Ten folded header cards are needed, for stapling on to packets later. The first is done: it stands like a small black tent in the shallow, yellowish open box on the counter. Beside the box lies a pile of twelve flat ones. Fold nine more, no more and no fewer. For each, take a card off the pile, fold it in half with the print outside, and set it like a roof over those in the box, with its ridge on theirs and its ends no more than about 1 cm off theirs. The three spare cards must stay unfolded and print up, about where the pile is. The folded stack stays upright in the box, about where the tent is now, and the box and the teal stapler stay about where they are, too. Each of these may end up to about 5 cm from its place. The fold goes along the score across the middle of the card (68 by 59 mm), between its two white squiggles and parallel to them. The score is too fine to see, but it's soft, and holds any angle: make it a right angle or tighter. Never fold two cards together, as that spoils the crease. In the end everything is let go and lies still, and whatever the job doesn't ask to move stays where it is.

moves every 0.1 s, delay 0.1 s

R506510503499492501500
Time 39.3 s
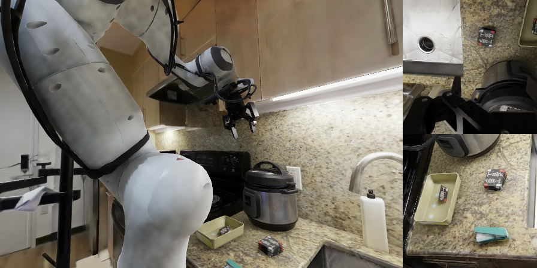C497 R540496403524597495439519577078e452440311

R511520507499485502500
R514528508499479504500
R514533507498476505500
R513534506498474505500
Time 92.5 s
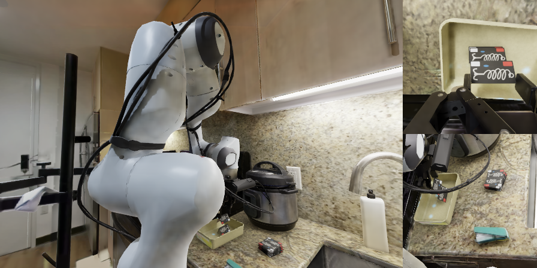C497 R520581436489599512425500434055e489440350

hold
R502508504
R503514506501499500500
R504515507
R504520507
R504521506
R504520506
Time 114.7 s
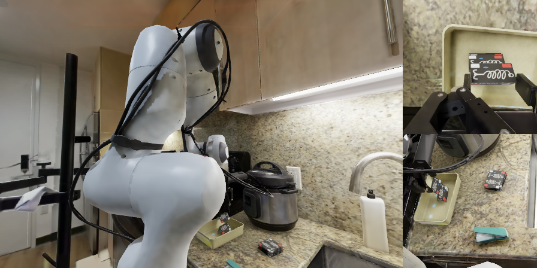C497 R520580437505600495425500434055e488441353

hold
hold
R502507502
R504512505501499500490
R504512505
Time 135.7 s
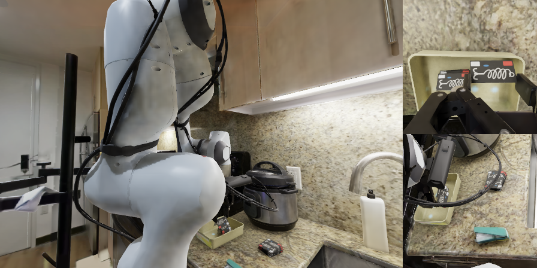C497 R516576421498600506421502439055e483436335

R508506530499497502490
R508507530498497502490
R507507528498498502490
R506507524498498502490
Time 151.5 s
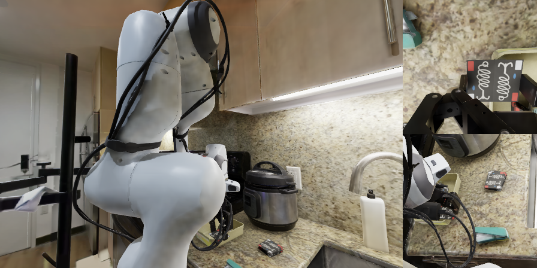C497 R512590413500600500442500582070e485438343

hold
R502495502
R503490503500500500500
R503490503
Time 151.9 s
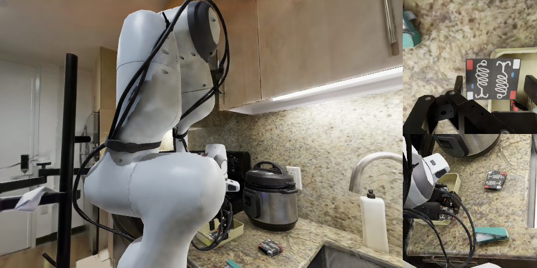C497 R512589413500600501442500582073e485438342

R503492501
R502496499499500501472
R501500498498500501472
R501503497498500501473
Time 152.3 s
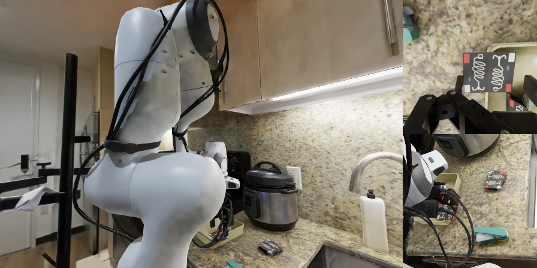C497 R513588414501600502442499581062e484437341

R501505497498500501482
R503510499498500501491
R504516501
R505522502
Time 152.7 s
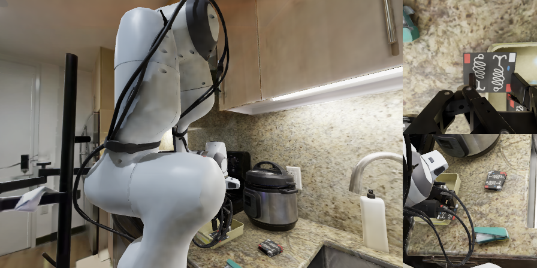C497 R513588414501600501442499581044e485438342

R505526503
R503527501
R501526499
R500520499499500501492
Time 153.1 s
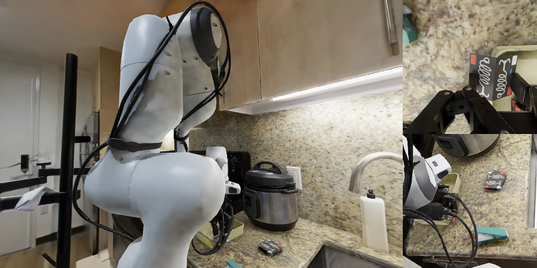C497 R513594414501600501442500581044e486439346

R499514499499500501492
R499509500499501501493
R500506501
R500505501
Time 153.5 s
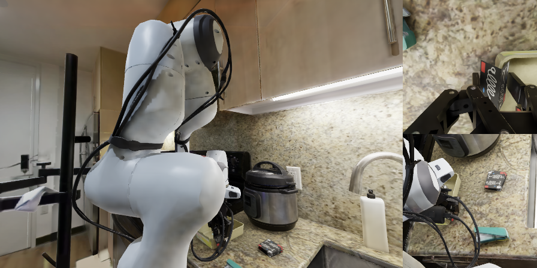C497 R513596413501600500441500581036e487440349

R500505501
R500505501500501500523
R500504502500500500523
R500503502500500500521
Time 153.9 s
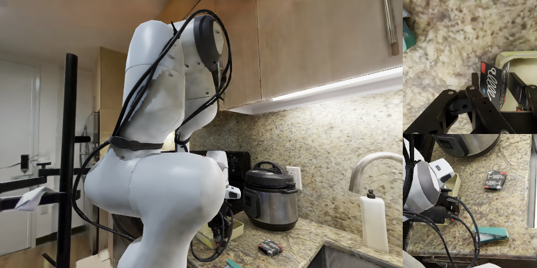C497 R513597413500600500442500581051e488440350

R500502502500500500513
R500494501
R499487500
R499471499500500500519
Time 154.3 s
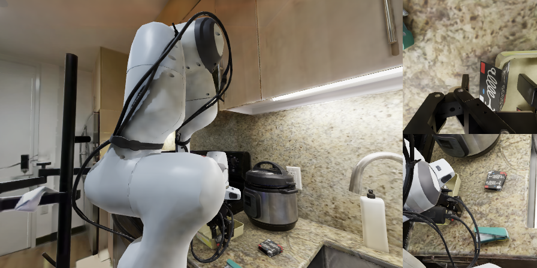C497 R513597414500600500442500581059e487440349

R498456498500500500519
R498459497499478500517
R498468495499455500508
R498480492499438500500
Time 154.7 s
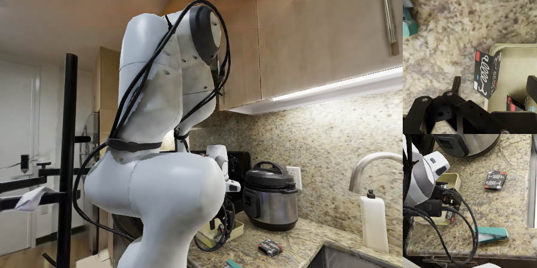C497 R513588415501600501429500570078e485438344

R497490491499430500500
R497495491498426500500
R497496491498424500500
R496496492498423501500
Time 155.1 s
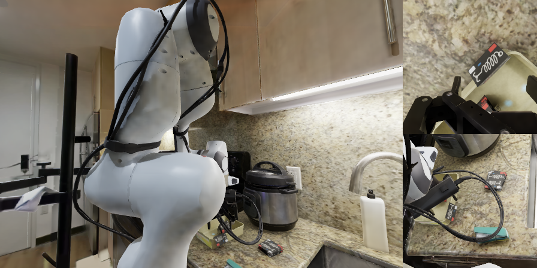C497 R514587415501600501400501505078e484437341

R497495492499423501500
R497498493499445501500
R498501494499467501500
R498504495499484500500
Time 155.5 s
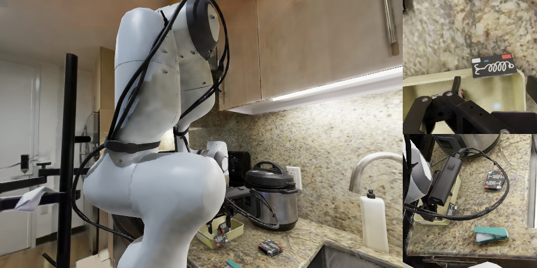C497 R514587415500600501415501448078e485437341

R498506495499492500500
R499508496499496500500
R500508497
R501505498
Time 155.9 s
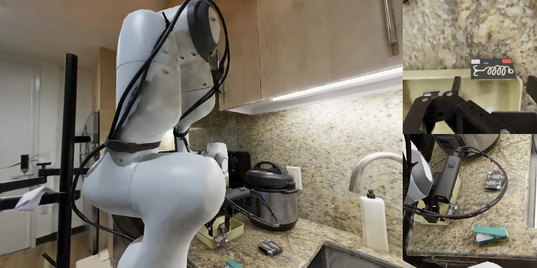C497 R513590414500600499418499443078e485438343

R501503499
hold
hold
R501498500
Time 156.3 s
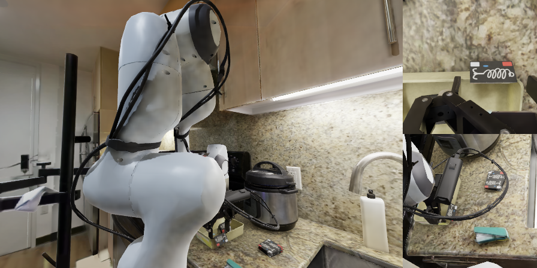C497 R513591413500600499418499443078e485438344

R501498500
R501498500
hold
hold
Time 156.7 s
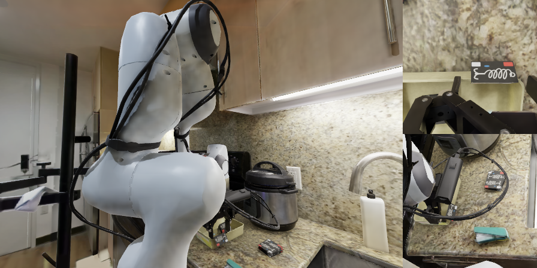C497 R514590414500600500418500442077e485438344

hold
hold
hold
hold
R500498499500500500474
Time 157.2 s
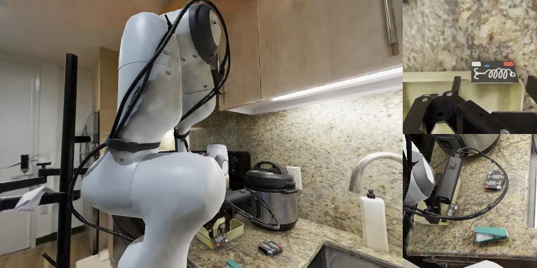C497 R513590414500600500419500442077e485438344

R500499499500500500474
R500499498500500500476
R499500498500500500485
R499500498500500500494
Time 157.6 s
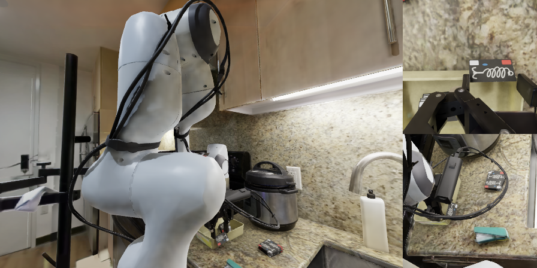C497 R514590414500600500419500442055e485438343

R499500497
R501491499
R503481501
R505473502
R507467503
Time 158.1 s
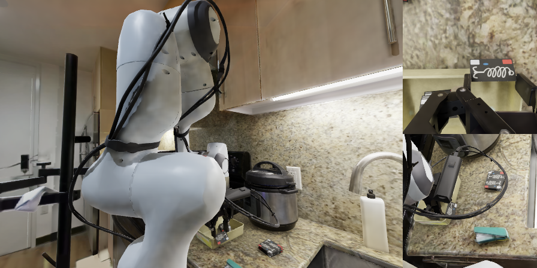C497 R514587414500600501418500442055e484437340

R507466504500498500500
R507468504500497500500
R509477517500495500500
R511485529499495500500
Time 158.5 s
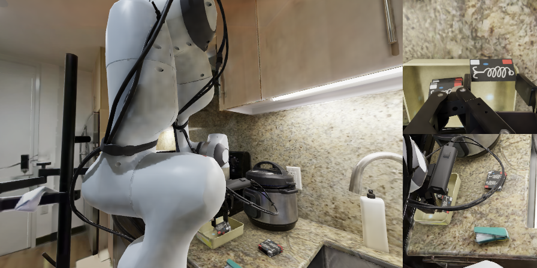C497 R515577417500600503420502440055e483436334

R511493527499496500500
R510500531498497501500
R508506531498497501500
R507508532498498501500
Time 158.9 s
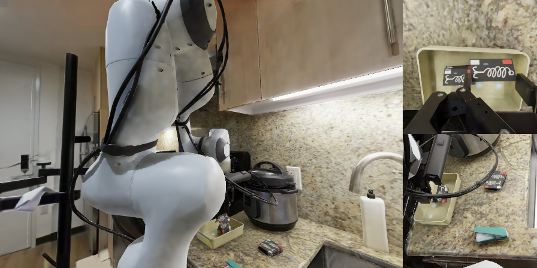C497 R518575423500600504422503437055e483436336

R505509531498498502500
R503509528498499502500
R501508522498499502500
R500507519498499502500
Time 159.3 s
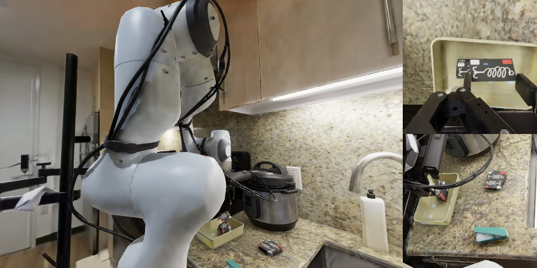C497 R520576429501600504423503436055e485437341

R499506518498499502500
R499505517498499503500
R499505518498499503500
R499506518499499503500
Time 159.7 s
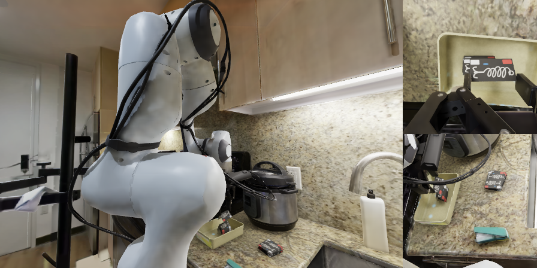C497 R521576432501600504424503435055e486438344

R499506517499499502500
R498506514
R497506511
R497505510
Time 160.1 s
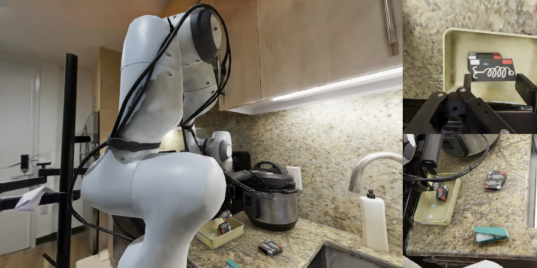C497 R521576434501600504425503434055e486439346

R497505509
R497504508
R497505508
R497504507
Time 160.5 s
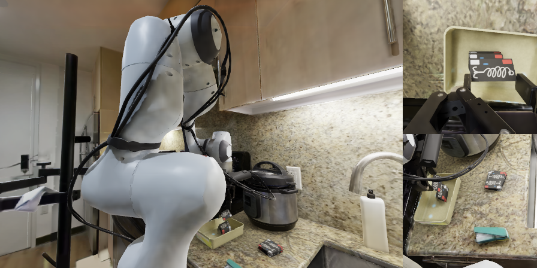C497 R521577435500600504425503434055e486439347

R499503505
R500502502
hold
R502499498
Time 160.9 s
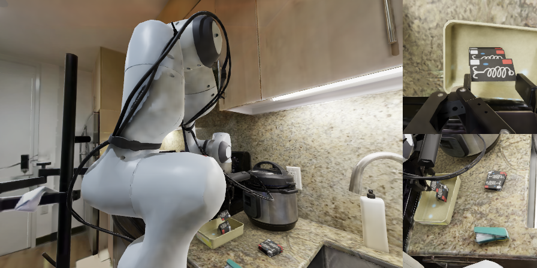C497 R520578437499600503425501434055e487440349

R501499498
R501498498
R500498499
R499498499
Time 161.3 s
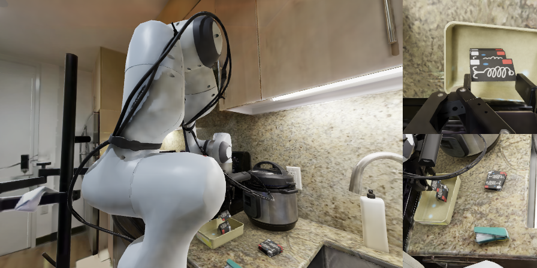C497 R520578437499600503425501434055e487440349

R499498499
R499498499
R500498499
R500498499
R501506502502500505500
R501512505504500509500
R502513505504500508500
R504518504502499505500
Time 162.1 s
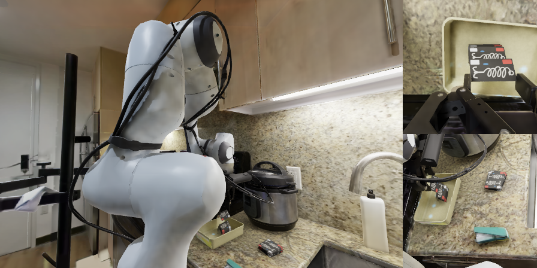C497 R520578437492599506425498434055e487440350

R503519504
R502519505
R502519505
R503518505
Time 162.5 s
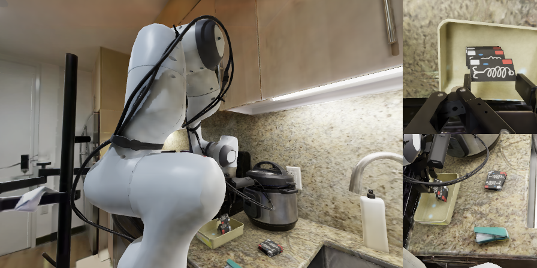C497 R519582436489599506426496433055e489441352

R503517504
R503515503
R503514501
R503512501
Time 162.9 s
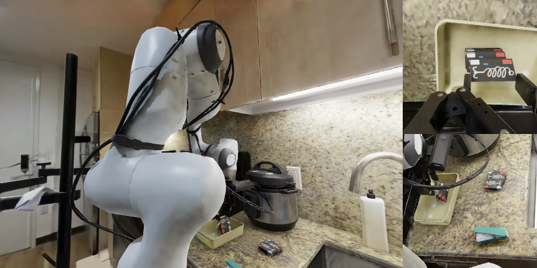C497 R519585436489599505426495433055e489442354

R503510501
R503509501
R503508502
R503507502
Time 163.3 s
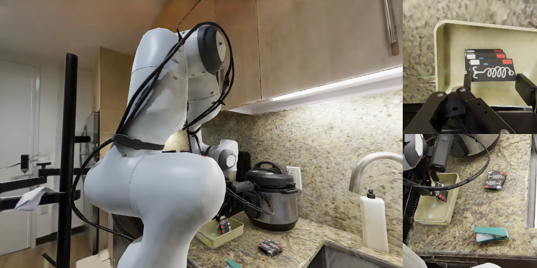C497 R519586437489599506426496433055e490442355

R503507501
R502505500
R501503499
hold
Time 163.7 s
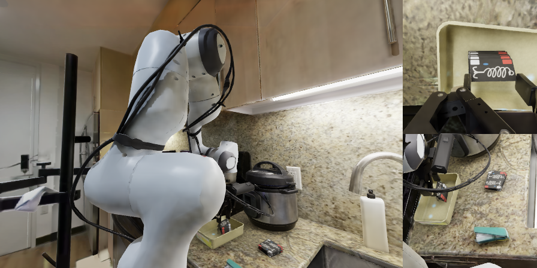C497 R520587437490599506425497433055e490443356

hold
hold
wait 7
R499498500500500500510
R499498500500500500510
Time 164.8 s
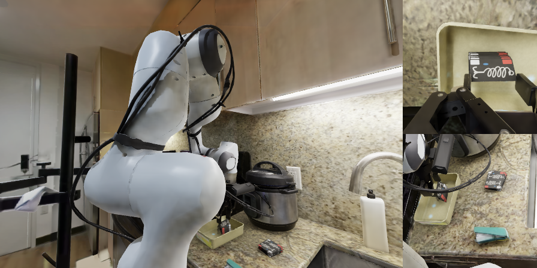C497 R520588437490599507425497433055e490443356

R499498500500500500509
R500499499
R500488499
R500476499
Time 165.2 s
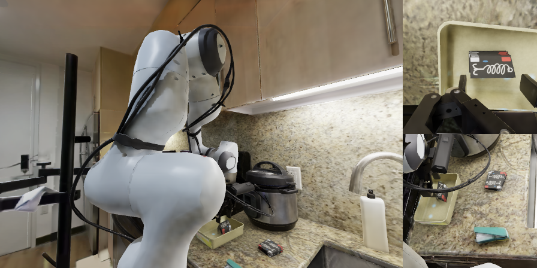C497 R520587437490599507425498433065e490442354

R509475491499502499513
R519479482498503498513
R530488472497504497512
R537495466495504497500
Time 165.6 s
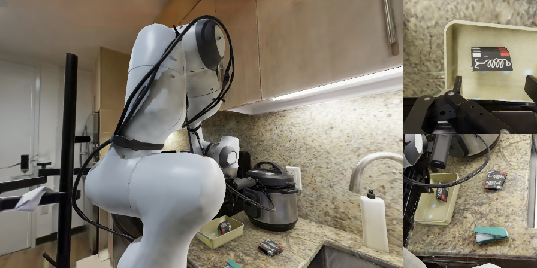C497 R524580435491599509424499435078e489441350

R535499468495504497500
R536501468495503497500
R536502468496502497500
R532503471496502498500
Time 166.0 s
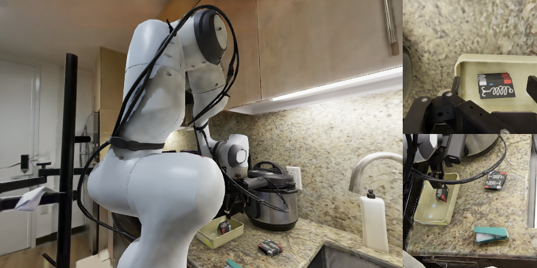C497 R534580427494600507421499439078e490440347

R534507470496502497500
R535511470496501497500
R532513474496501497500
R534519474497501497500
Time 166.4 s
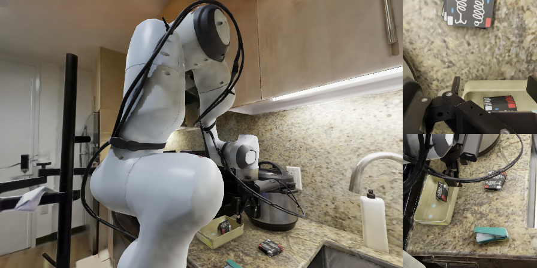C497 R543582419495600505419499441078e493440346

R536523476497501496500
R534525478496501496500
R530528482496501496500
R524527487496501496500
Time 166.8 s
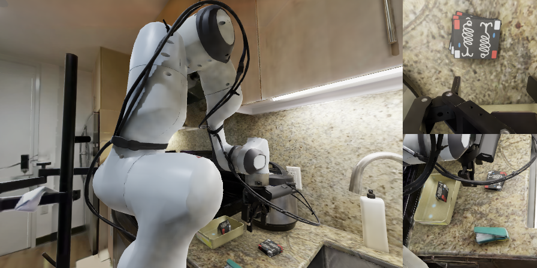C497 R551587412497600504417500444078e496441348

R520526491497500497500
R518523493497500497500
R517519494497500497500
R515515497498499497500
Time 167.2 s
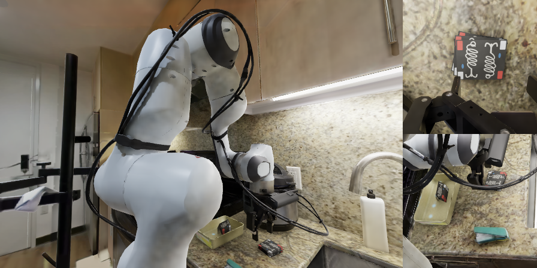C497 R554593409498600503416500445078e498443351

R514513498498500497500
R513512498497500497500
R513513497497500497500
R514514497497501497500
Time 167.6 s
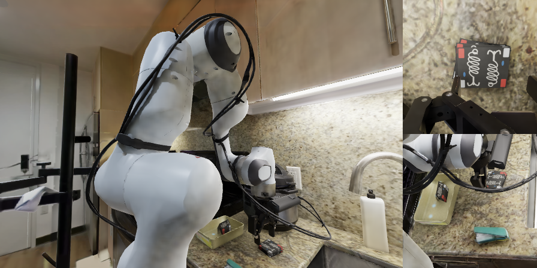C497 R555595408499600502416501445078e500444353

R513513498497501497500
R512511499497501498500
R511508500497501498500
R511506501498501498500
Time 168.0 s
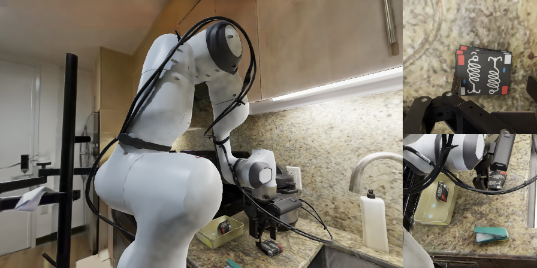C497 R556597407500600502416501446078e501445354

R511505502498501498500
R511505502498501498500
R509505502498500498500
R506505502
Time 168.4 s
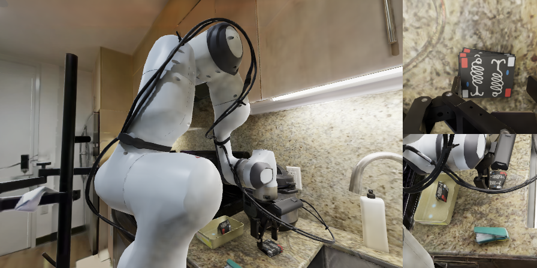C497 R558597407501600501416501446078e501445355

R503503501
R500501501
hold
R498499501
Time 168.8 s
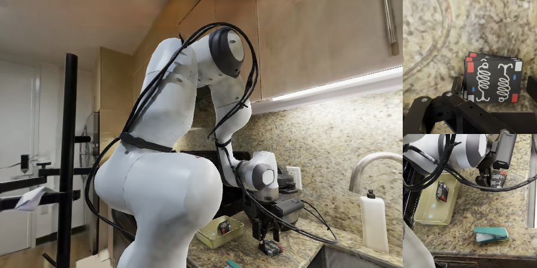C497 R559598408502600500416501446078e502446356

R498498500
R499499500
hold
hold
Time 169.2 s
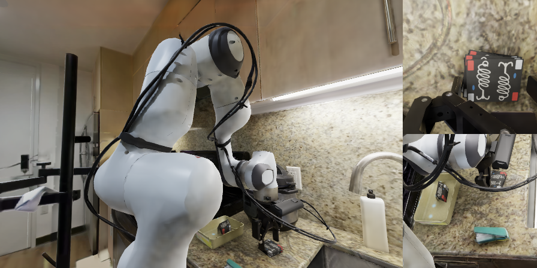C497 R559598408502600500416501446078e502446357

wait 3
R499499499500500500482
R499499499500500500482
R499499499500500500484
R499499499500500500493
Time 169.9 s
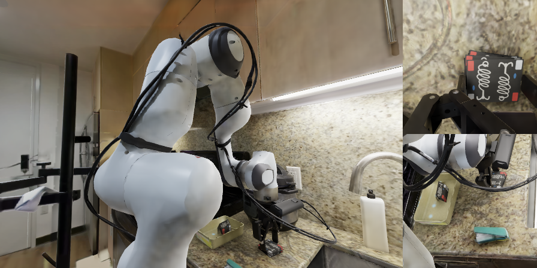C497 R559598408502600500416501446064e502446357

hold
R499499499
R498489499
R498480499
R492473500500508500490
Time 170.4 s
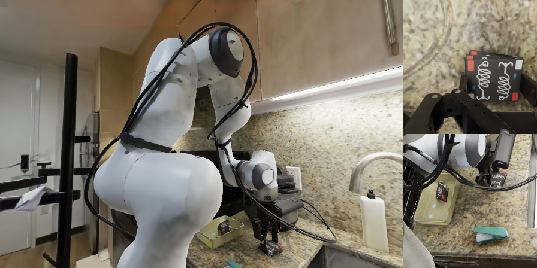C497 R559596408503600500415503447064e501445355

R486470499500516501490
R476475499500522502490
R470480498500525502490
R466488498499526502490
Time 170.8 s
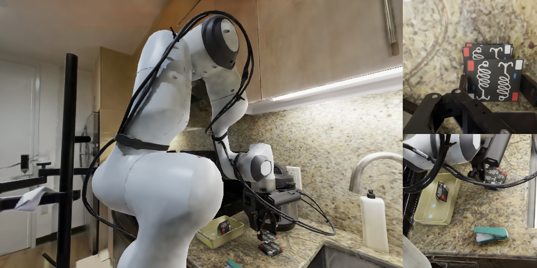C497 R556590410503600501407503463064e497442351

R464492498499526502490
R465495498499526502490
R465496498499527502490
R466496499499527502490
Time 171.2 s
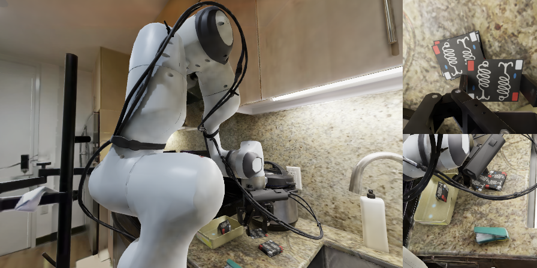C497 R546588410502600500401502489064e493440347

R466495499500527501490
R466495500500527501490
R466495501500526501490
R466495501500526501490
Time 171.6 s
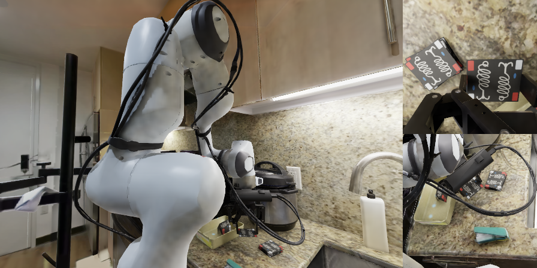C497 R537587411501600500402501517064e490439344

R466496502500526501490
R466496502500527501490
R466497502500527500490
R467498501500526500490
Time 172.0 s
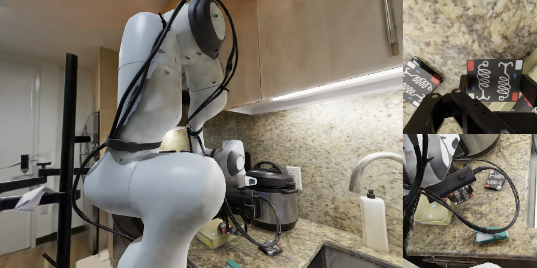C497 R527587412501600500410501544064e488438342

R469500501500525500490
R477500501500518500490
R481502501500516500490
R484504500500515500490
